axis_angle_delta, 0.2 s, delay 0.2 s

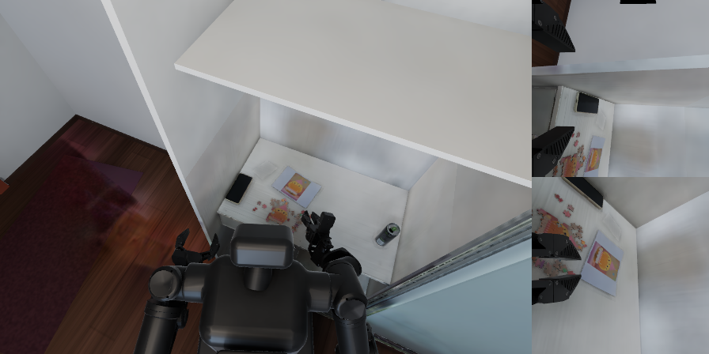R 376 -202 132, 82 11 -56, -3 -97 -24, 24. L 270 237 169, 96 -14 -24, -14 -99 1, 108. Camera -159 -11 1302, 52 1 -85, 5 -100 2

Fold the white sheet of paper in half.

right position: 5.3 1.4 -0.8; rotation: 0.56 0.79 -0.26 7.4; gripper: 2.3
